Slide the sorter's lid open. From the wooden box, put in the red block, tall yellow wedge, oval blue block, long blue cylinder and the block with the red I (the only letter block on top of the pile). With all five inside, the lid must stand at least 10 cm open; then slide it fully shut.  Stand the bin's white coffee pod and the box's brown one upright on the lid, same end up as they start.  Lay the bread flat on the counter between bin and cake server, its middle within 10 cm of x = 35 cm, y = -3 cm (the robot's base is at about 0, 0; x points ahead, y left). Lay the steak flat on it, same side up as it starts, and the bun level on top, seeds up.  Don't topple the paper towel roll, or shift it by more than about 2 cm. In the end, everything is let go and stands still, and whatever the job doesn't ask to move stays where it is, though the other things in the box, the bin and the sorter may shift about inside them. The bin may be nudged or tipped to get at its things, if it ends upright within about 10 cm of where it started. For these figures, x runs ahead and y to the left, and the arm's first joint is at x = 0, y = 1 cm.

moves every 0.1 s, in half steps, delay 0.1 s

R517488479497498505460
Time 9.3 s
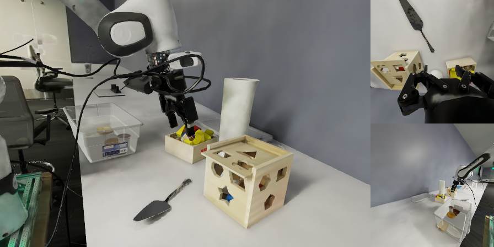C518 R501557399525597506447508585087e382447364

R533476457497496511460
R535474457497496511460
R551466446496494514460
R556464442496492516460
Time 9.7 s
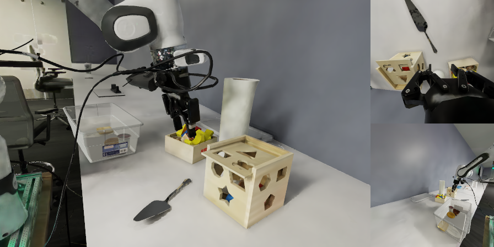C518 R504555395521598505447507584060e384447364

R561462439495492518460
R569466430495492520460
R571472430495492520463
R569480435495492518472
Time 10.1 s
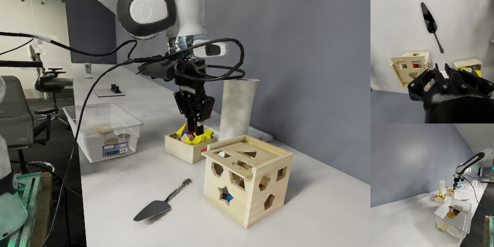C518 R510550386514599503444505583023e390447365

R557486446496492516481
R550494457496494514491
R543498463498494513500
R537498469499494511500
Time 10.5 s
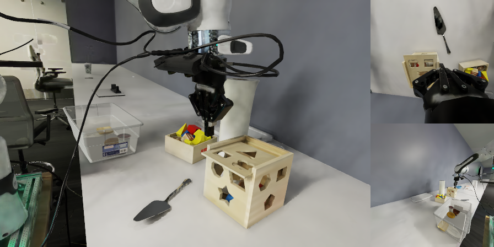C518 R517548378507600501442504581000e398447367

R533498472499496511500
R528498475500496508500
R525496478500496508500
R523496479500496506500
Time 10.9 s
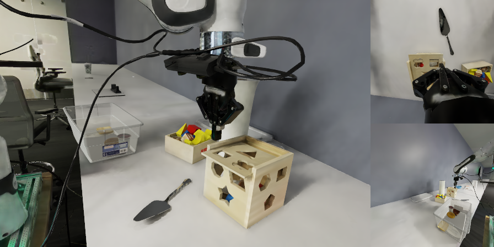C518 R520549375504600499441503580000e403448368

R523496479500496506500
R521496479502496506500
R518494482502498506500
R513494488
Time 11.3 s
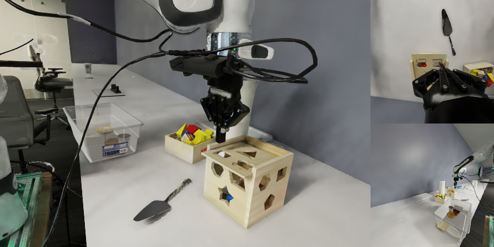C518 R523550372502600498440502580000e407449369

R510492491
R509492495
R507492496
R507492496
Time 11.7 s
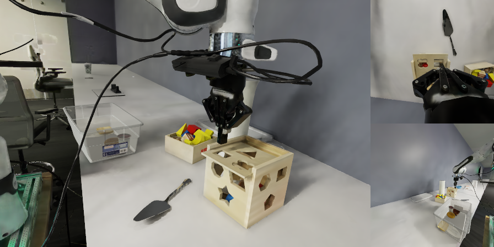C518 R523550371501600498440502580000e408449370

R507494494
R505496496
hold
hold
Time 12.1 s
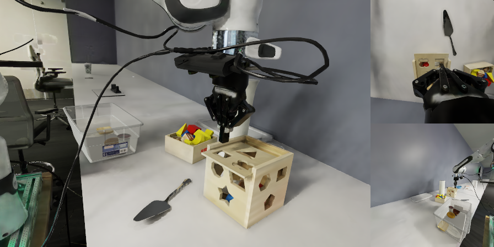C518 R524549371500600499439501579000e409450370

hold
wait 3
R499510502
R499520502
R501532502
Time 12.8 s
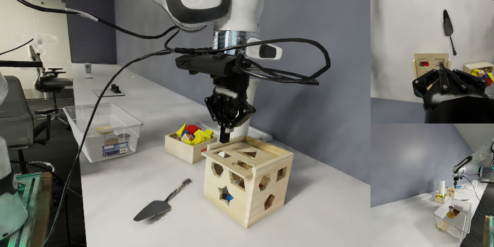C518 R524549371500600499439500579000e410450370

R501540502
R501540502
R502538499
R500532500
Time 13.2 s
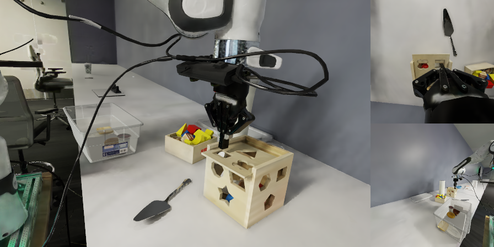C518 R524553371498600499439499579000e411450371

R500526500
R497520497500498494500
R494514495500498494500
R484510488
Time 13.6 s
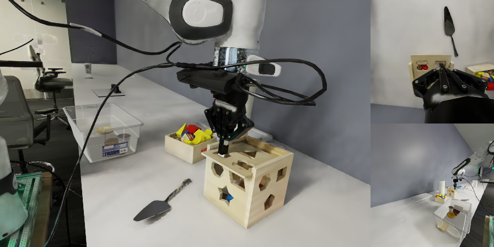C518 R524556371498600499439499579000e413451371

R478508481
R466506475
R456502471502500493500
R443504462500500494500
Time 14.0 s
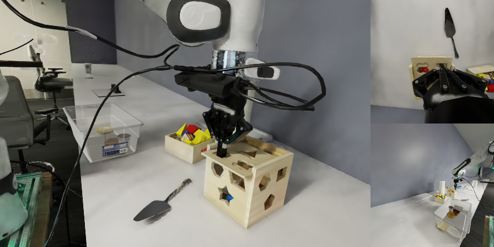C518 R523557369498600499439499579000e412451370

R435508456
R428508452
R425506449498498494500
R428502452498498494500
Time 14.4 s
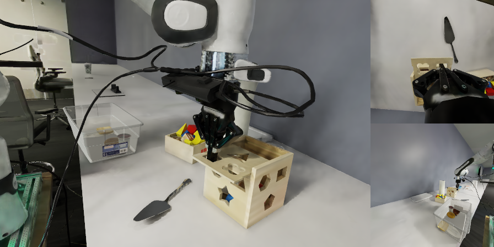C518 R516558364497600500440498580000e407449368

R432500457498498494500
R442500465498498492500
R450500471498498492500
R463500479498498492500
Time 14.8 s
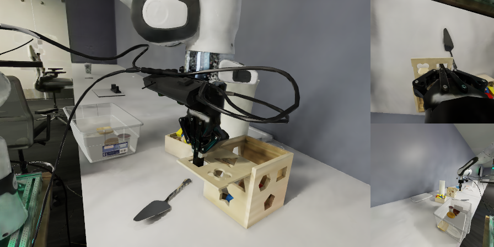C518 R509558358497600500440498580000e400448365

R471502485498498492500
R478502490498498492500
R483504490498498494500
R487498491498498494500
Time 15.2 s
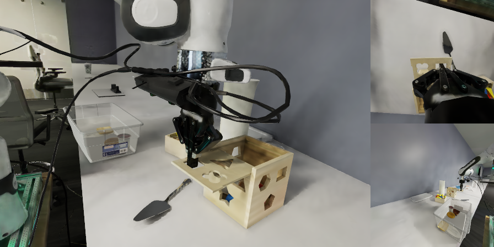C518 R507558357498600501440498580000e397447364

R492492494498498494500
R495482497498498494500
R498474501
R496456501
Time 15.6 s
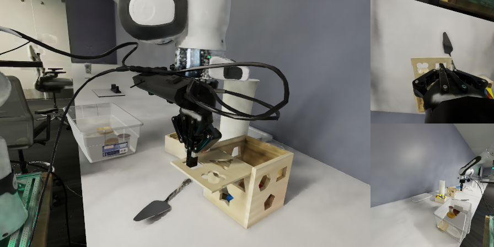C518 R506557357499600501440499580000e396447364

R496440499
R494448500
R494462502
R494480502
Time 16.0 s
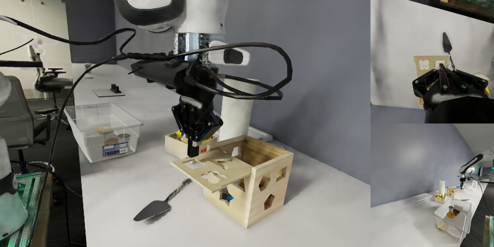C518 R507550357501600501439500579000e393447363

R494492502
R497496503
R499498502
hold
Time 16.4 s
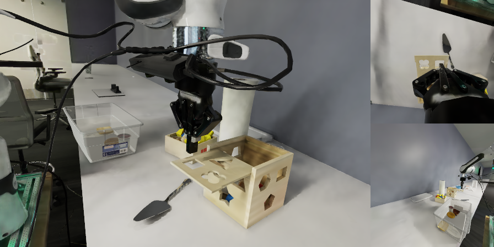C518 R506549356500600500438500579000e392447363

hold
hold
hold
hold
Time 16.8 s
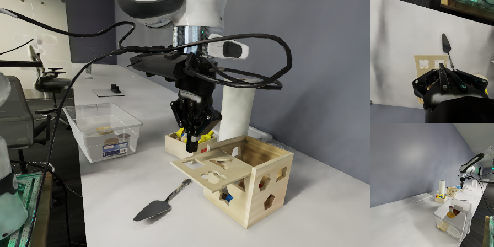C518 R506549357500600500439500579000e392447363

hold
R500490523498510501540
R502480543498520501540
R504486572496528501540
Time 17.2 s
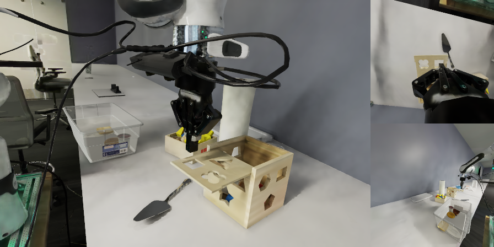C518 R506548358500600499441500581007e391447363

R506494588496534499534
R507504581496532501525
R507512581496534501516
R506518579496534501508
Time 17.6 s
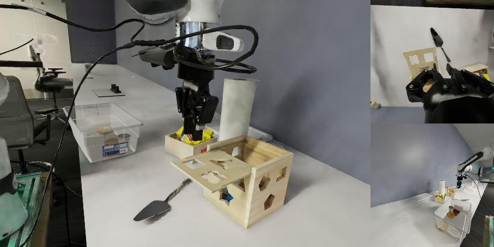C518 R506546371500600498455502589042e391447365

R508522573496532501500
R512526580496534501500
R516526583496536501500
R518526578496534501500
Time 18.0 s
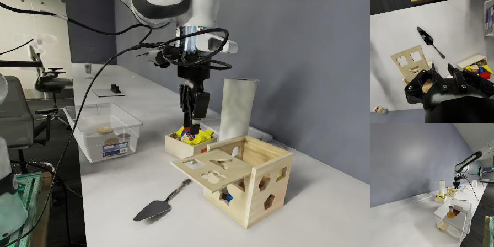C518 R506547383500600496471504596046e393447367

R522526583496534501500
R523526587496536501500
R521526581498534501500
R520526586498534501500
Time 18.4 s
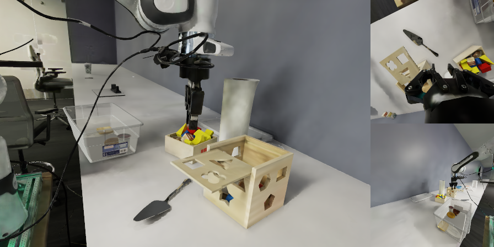C518 R507549394499600494487506599046e396447369

R519528588499536502500
R520526584499534502500
R519526588499534502500
R518528593499536504500
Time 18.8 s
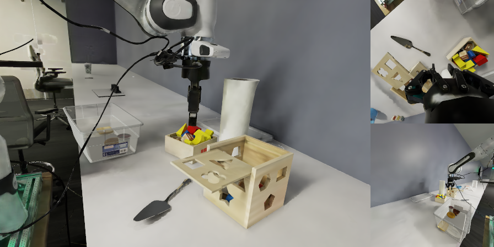C518 R508551406499600493504507600046e400448373

R517526587499534504500
R516528591499534504500
R516528593499536504500
R515528587499534504500
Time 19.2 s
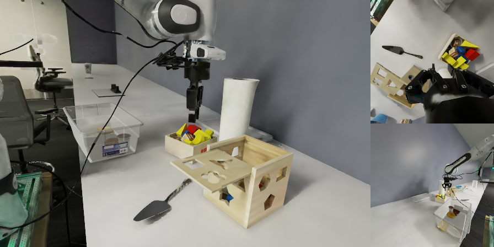C518 R509553420498600491524509597046e406449378

R516530591500536506500
R515532596498538507500
R516530591500536506500
R516536591500534506500
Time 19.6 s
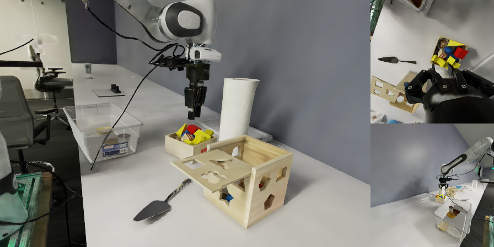C518 R510555433497599490541510591046e412452383

R514538583500532506500
R513538575500530506500
R511534566502526506500
R510534555502520506500
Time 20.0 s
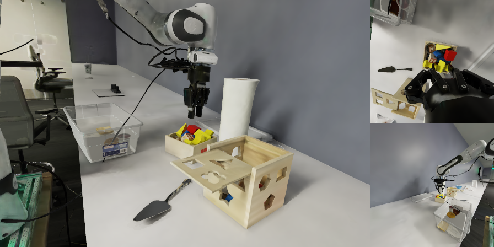C518 R511557443495599489553511584046e417455388

R507532546502518506500
R505530540502514506500
R504528534502512508500
R503526532504510507500
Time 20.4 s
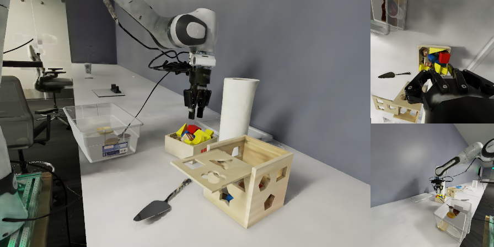C518 R512560449495599489561512578046e421457391

R503526530504510507500
R503526530504510507500
R500526529504508505500
R501524525504506505500
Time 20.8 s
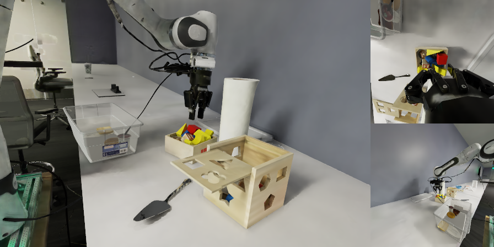C518 R513562451494599489565512575046e422459393

R499522519504504507500
R500518515504502507500
R499518513504502507500
R499516513504502507500
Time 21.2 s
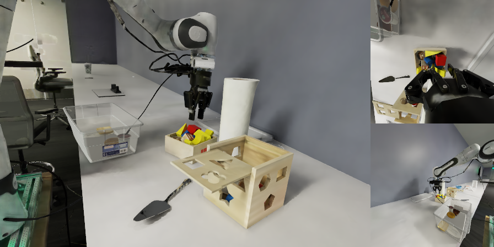C518 R513562453494599489566513574046e423459394

R499518513504502507500
R501516510504502505500
R502512506
R501506502
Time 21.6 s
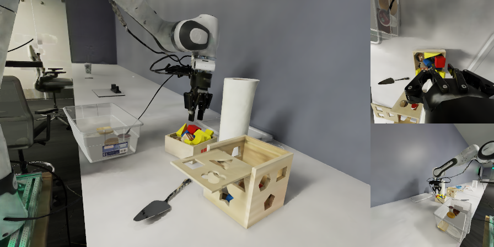C518 R513564454492599490566513574046e424460394

hold
R501496498
R499496498
hold
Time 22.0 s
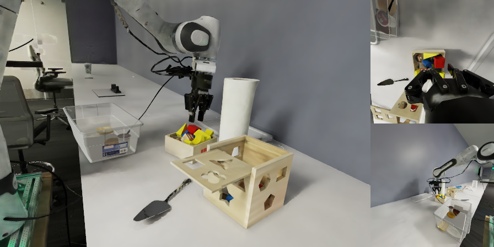C518 R513565454491599490567513573046e425461395

R496498499
R496498499
hold
R497498497
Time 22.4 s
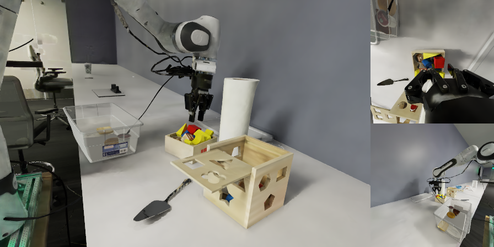C518 R513565455491599491567513573046e425461395

R499498496
R497498497
hold
hold
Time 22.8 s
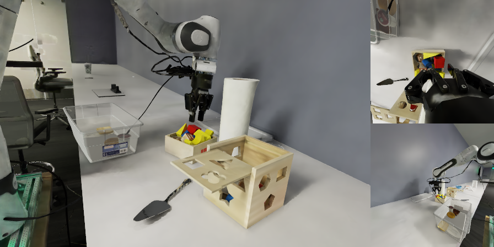C518 R513564454491599491566513574046e425461395

hold
hold
hold
hold
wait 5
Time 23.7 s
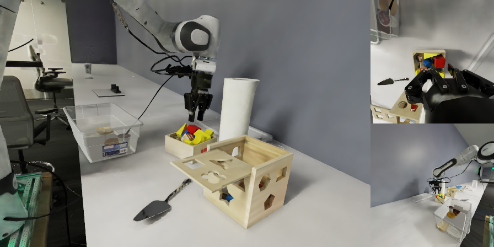C518 R513564454491599490566513574046e425461394

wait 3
R502510501
R502518501
R502526501499502498500
R505530503
R507532502
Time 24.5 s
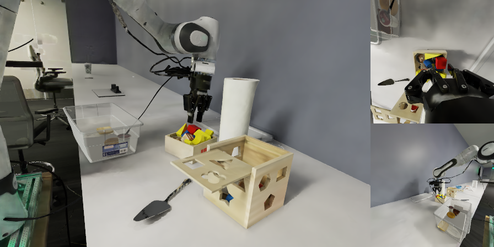C518 R512566454490599490566514574046e424460394

R509526504
R510526505
R512526505
R512530505
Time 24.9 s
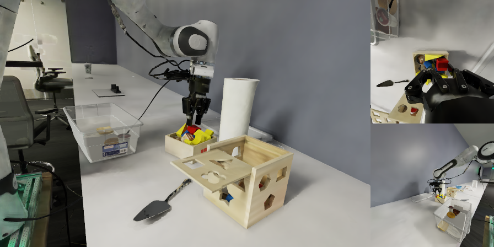C518 R511568453490599490566514574046e424461394

R511532503
R512528505
R514522504
R512518505
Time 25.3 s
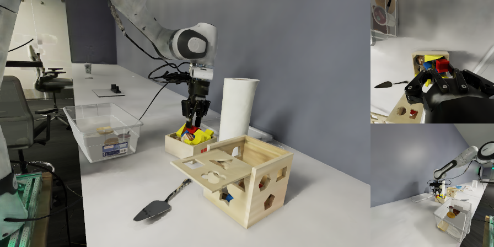C518 R511570453491599490566513574046e425461394

R512516505
R512516505
R512516505
R511516503
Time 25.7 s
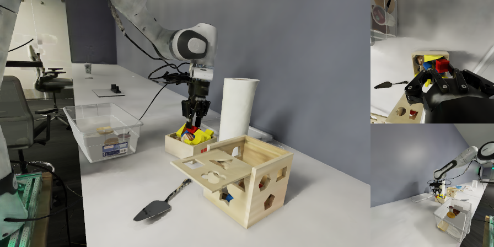C518 R511571453491599491566513574046e425461394

R509512502
R508508500
R506504500
R506500500
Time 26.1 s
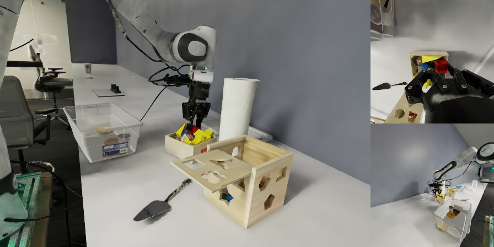C518 R511572454491599491567513574046e426461395

R507494502
R507490502
R506492500
R502494501
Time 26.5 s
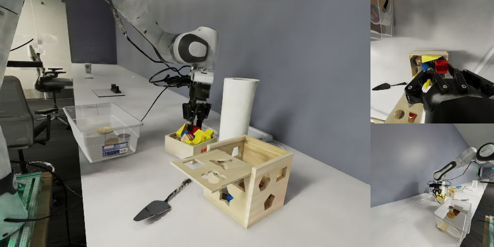C518 R512573454491599491567513573046e426462395

hold
hold
hold
hold
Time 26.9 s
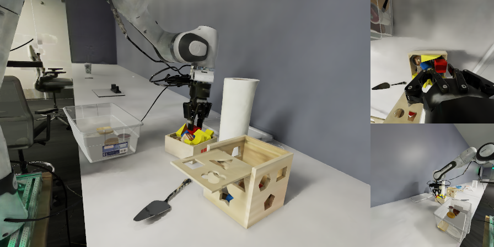C518 R512572454492599491567512573046e426462395

hold
R499500496501500502460
R499500496501500502460
R498500499501500502460
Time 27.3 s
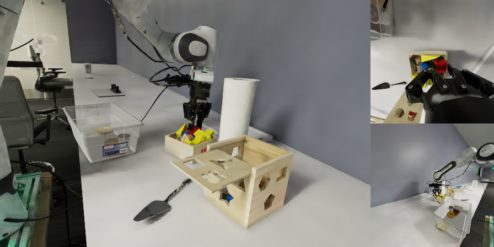C518 R512572454492599490567513573039e426462395

R498500501501500502465
R498500501501500502465
R498500501501500502465
hold
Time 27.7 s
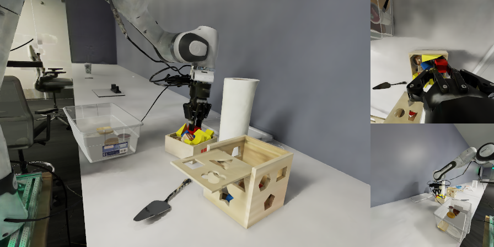C518 R512572453492599490567513573034e426462395

hold
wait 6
R501480504
R503460503
R506436507
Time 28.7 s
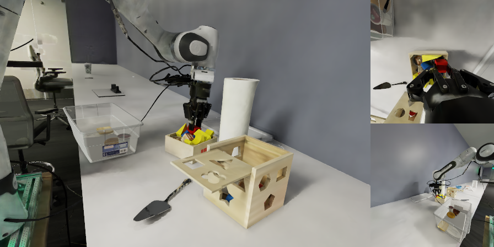C518 R512572454491599490567514573034e426462395

R506416507
R503406495502496499490
R498402484501494498490
R492414457503488497490
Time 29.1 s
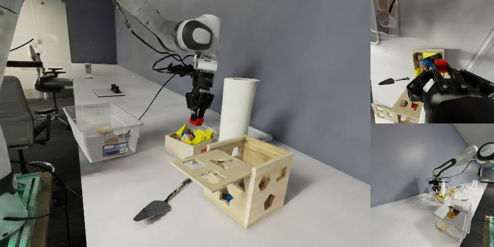C518 R514562455491599490567514573034e425461395

R488426431504484499490
R488450429504484499490
R482462416504484499490
R474470410504482499490
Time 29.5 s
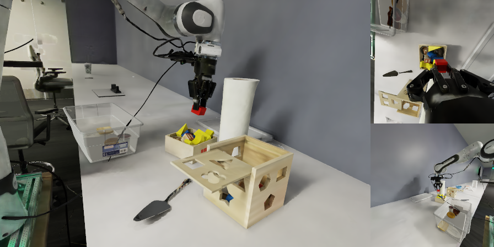C518 R515551448492599491563512577034e421458391

R468470403504478499490
R470476425503484497490
R472474423505482496490
R472474418505480496490
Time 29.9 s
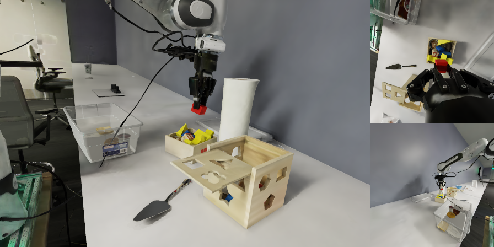C518 R514547437492599491556512582034e416454385

R475472405507478494490
R478480425505484494490
R484480421507482494490
R491482419507480494490
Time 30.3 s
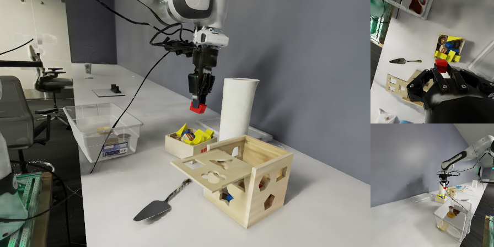C518 R513543425492599492549511586034e411451381

R497480409507476494490
R498486428506482492490
R506486427506482492490
R512488426506480492490
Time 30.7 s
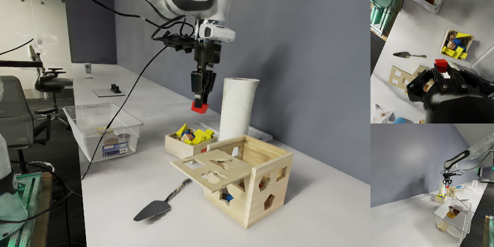C518 R514540414493599493542509590034e408450377

R520488417506476492490
R516492433504482493490
R524494433506482492490
R535496434506480492490
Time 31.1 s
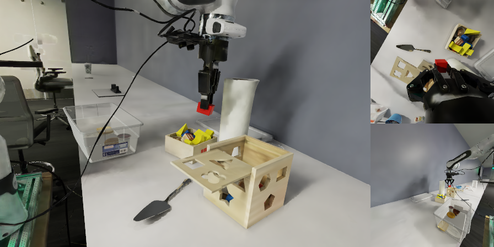C518 R517538403494600494533508594034e407449375

R546496429506476492490
R538496445505482494490
R549498446505482494490
R562500449505480494490
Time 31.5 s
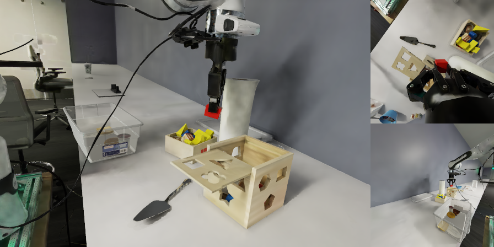C518 R521537394496600496525505597034e408449373

R577502441505478494490
R563504453503484495490
R569508449503484495490
R572510448503482495490
